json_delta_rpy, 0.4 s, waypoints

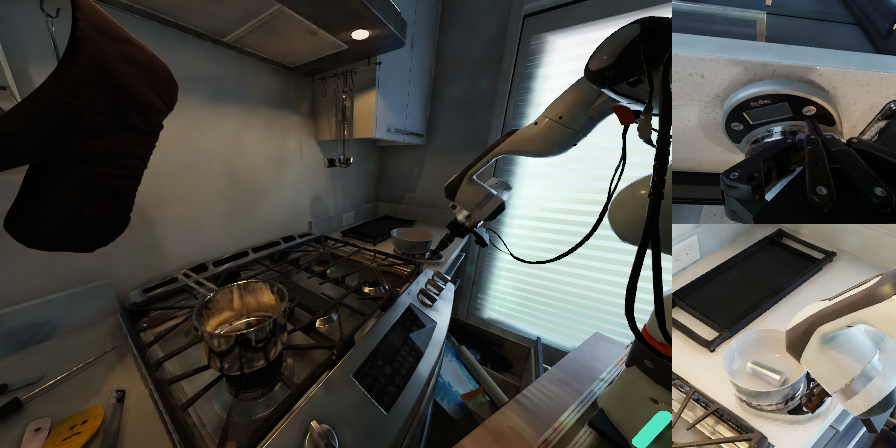R 596 -187 51, 44 26 -86, -51 86 0, 0. Camera -5 549 426, 87 -41 -29, -43 -90 0

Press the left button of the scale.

{"arm": {"position": {"x": 3.8, "y": -1.7, "z": -19.4}, "rotation": {"roll": 0.2, "pitch": -0.1, "yaw": -0.1}}}
